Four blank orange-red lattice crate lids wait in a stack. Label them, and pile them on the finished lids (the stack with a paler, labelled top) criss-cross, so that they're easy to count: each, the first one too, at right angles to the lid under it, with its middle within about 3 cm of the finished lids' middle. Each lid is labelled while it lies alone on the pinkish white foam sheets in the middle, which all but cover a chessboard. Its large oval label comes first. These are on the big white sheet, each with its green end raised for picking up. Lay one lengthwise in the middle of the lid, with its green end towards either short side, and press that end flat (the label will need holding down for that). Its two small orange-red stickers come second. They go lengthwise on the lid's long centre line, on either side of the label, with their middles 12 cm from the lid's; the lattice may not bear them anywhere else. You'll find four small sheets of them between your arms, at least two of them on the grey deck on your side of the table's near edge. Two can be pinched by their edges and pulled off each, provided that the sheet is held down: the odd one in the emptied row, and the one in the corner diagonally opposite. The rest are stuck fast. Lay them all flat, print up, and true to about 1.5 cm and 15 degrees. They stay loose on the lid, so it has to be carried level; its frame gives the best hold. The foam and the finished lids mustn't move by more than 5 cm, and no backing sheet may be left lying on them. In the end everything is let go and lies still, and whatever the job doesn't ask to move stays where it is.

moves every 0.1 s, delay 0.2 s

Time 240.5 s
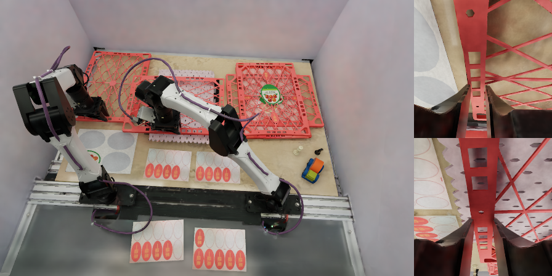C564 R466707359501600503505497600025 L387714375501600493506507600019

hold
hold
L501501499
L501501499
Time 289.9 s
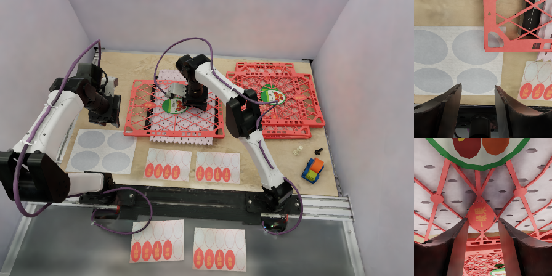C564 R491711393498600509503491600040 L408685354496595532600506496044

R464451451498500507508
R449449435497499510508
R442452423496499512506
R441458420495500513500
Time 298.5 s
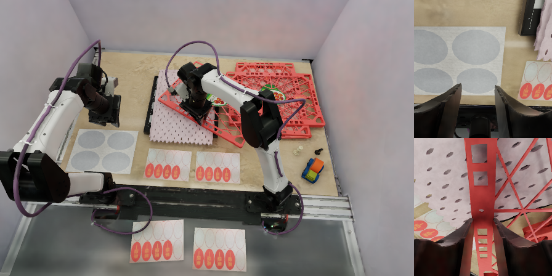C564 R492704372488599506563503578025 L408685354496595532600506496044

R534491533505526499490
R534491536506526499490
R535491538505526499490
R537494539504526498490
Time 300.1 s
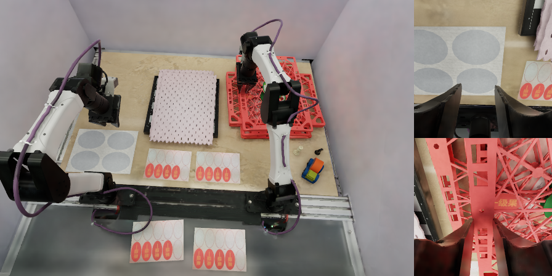C564 R538706409498599515600502498025 L408685354496595532600506496044

R502514503502500497490
R502509505503500497490
R502507503502500497490
R503504501502500496490
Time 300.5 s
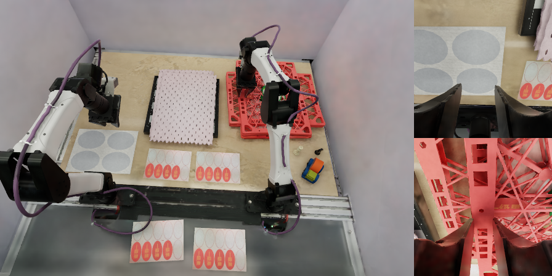C564 R538710409498599515600502497025 L408685354496595532600506496044

R503504501501500497490
R503504501501500497490
R502504500501500497490
R502504500501500497490
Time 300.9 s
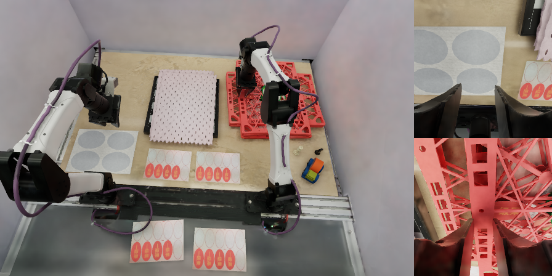C564 R538710409499599515600501497025 L408685354496595532600506496044

R502502500
hold
R500498500
R500498500
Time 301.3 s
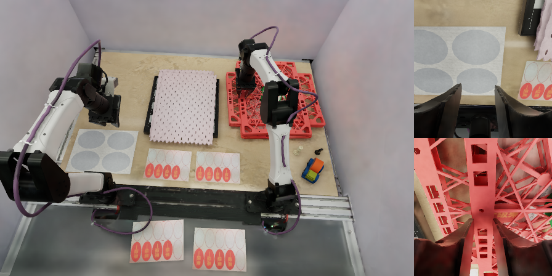C564 R539712409501599516600499497025 L408685354496595532600506496044

R500498500
R500497500
R500497500
R500497500
R500498500
R500498500
R500498500501500500514
R500497500501500500512
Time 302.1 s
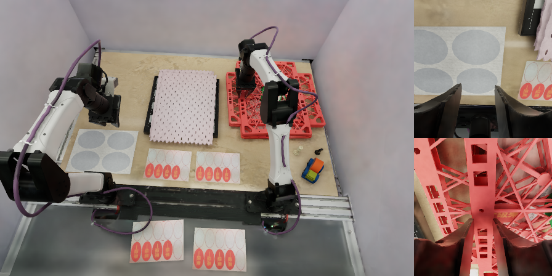C564 R539712409502599516600499497025 L408685354496595532600506496044

R500497500500500500511
R500496501
R500496501
R499496501
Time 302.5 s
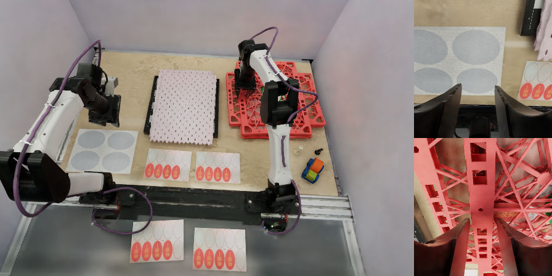C564 R539712409502599515600499497036 L408685354496595532600506496044

R500496501
R500496501
R500484501
R500472499
R506458486501500500500
R513454469
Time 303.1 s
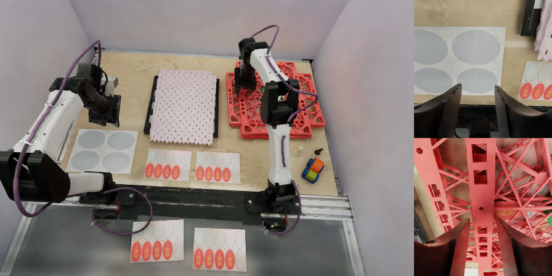C564 R539705411501598519600499497036 L408685354496595532600506496044

R525467441499501499507
R533475427501502499507
R539487420504502499505
R540490431509502500500
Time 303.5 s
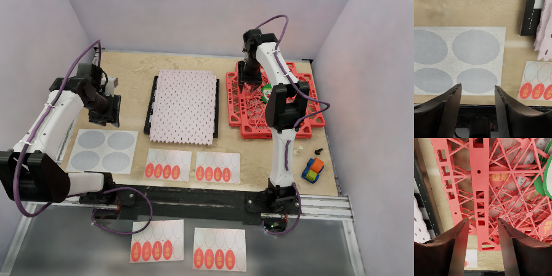C564 R544692390502598517600499496043 L408685354496595532600506496044

R538495438510501500500
R536498439510501500500
R534500442508500500500
R532503442506499500500
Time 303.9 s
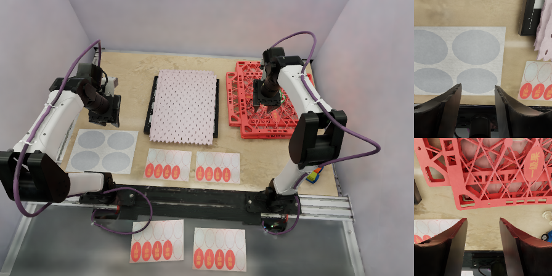C564 R554686368503597526600499492043 L408685354496595532600506496044

R523505458504498500500
R515509469
R505513485497496501500
R501517492494496502500
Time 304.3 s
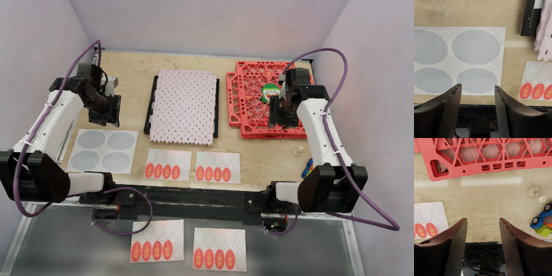C564 R564681351506593537599498489043 L408685354496595532600506496044

R498517495493497502500
R498517496494498502500
R497517496494498502500
R497516497494498502500
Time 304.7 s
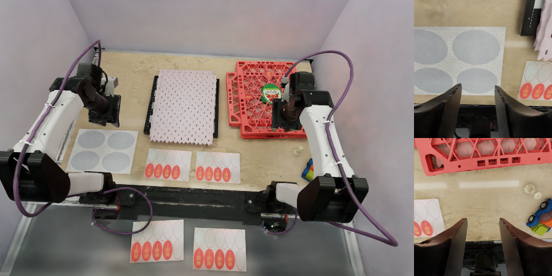C564 R564682350506593537600497491043 L408685354496595532600506496044

R498513499495498502500
R499509501497499502500
R499505501
R499501502
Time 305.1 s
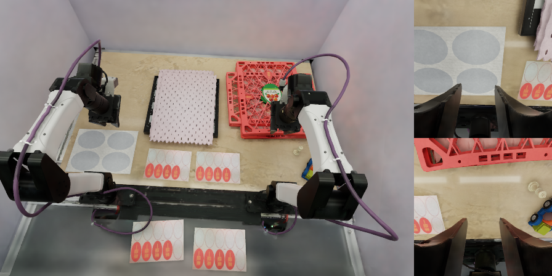C564 R563685349504595532600499492043 L408685354496595532600506496044

R499499503
R500499503
R500499502
hold
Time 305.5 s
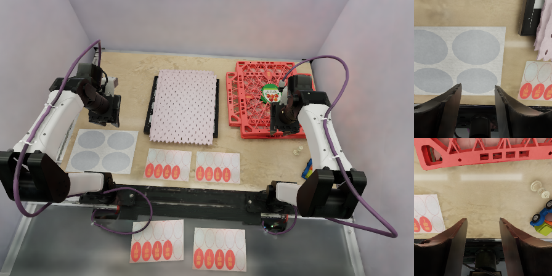C564 R563686349503595532600499492043 L408685354496595532600506496044

hold
hold
hold
hold
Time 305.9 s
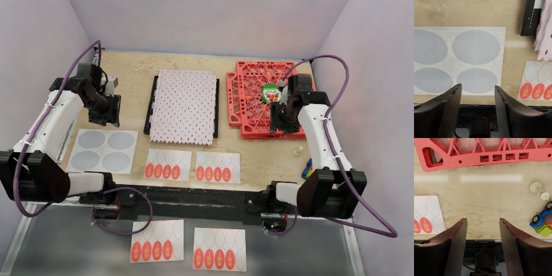C564 R563686350503595532600500492043 L408685354496595532600506496044

hold
hold
hold
hold
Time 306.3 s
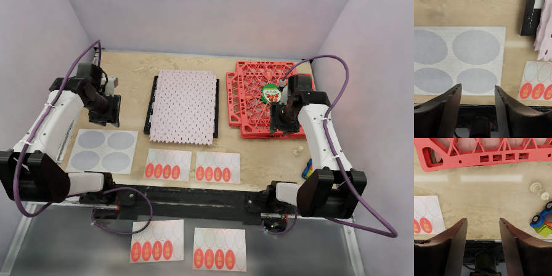C564 R563686350503595532600500492043 L408685354496595532600506496044

hold
hold
hold
hold
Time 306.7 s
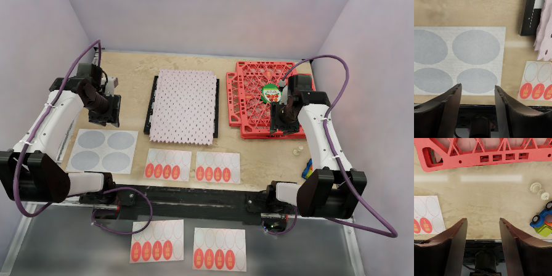C564 R563686350503595532600500492043 L408685354496595532600506496044

hold
hold
hold
hold
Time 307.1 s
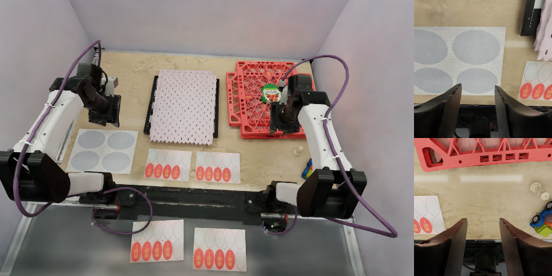C564 R563686350503595532600500492043 L408685354496595532600506496044

done
